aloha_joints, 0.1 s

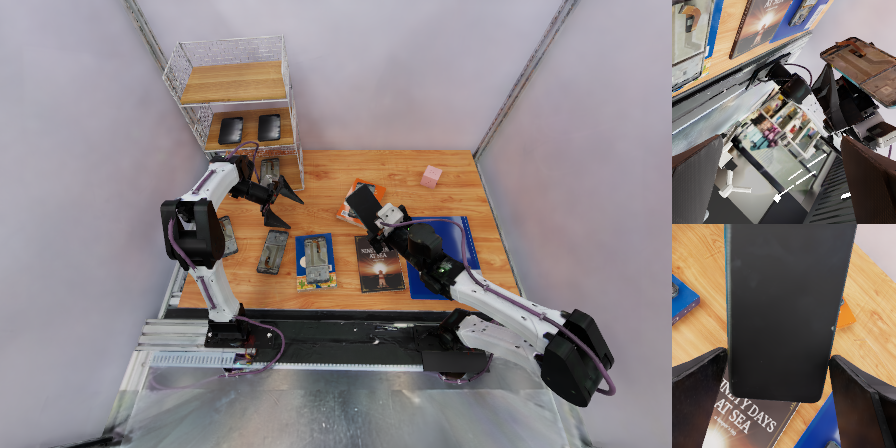R joints 41 58 28 14 5 -17, 288 -104 189, 80 55 -25, 61 -73 32, 76. L joints 0 113 92 -76 56 -24, 324 157 187, -7 -84 -54, 50 -50 71, 84. Camera -114 11 864, 51 2 -86, 2 -100 -1
[0.005, 1.969, 1.601, -1.335, 0.982, -0.411, 1.00, 0.711, 1.020, 0.490, 0.251, 0.090, -0.298, 0.91]

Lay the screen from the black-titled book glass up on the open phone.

[0.005, 1.963, 1.601, -1.334, 0.984, -0.410, 1.00, 0.732, 1.002, 0.549, -0.062, 0.219, -0.100, 0.73]
